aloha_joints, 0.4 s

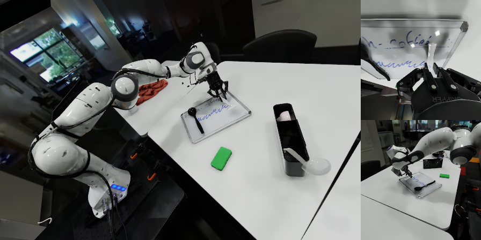R joints 12 82 -35 -39 9 103 117, 732 -122 47, -22 -41 -88, 87 -50 1, 24. Camera 217 -627 620, 29 72 -63, 65 -63 -42
[0.206, 1.436, -0.603, -0.681, 0.164, 1.789, 2.034, 0.27]

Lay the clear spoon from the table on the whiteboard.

[0.170, 1.477, -0.569, -0.615, 0.178, 1.789, 2.034, 0.00]
